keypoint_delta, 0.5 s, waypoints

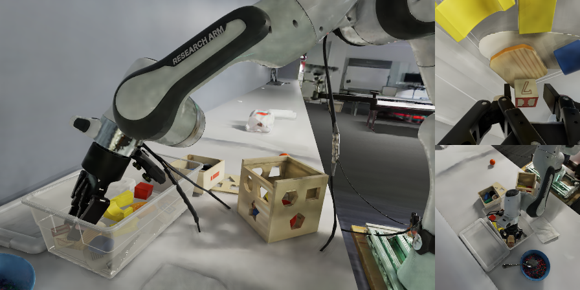R -250 315 445, -39 89 -24, 56 2 -83, 48. Camera 357, 2 29 96, 100 -8 0

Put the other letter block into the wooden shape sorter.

R498501500523501467478499532
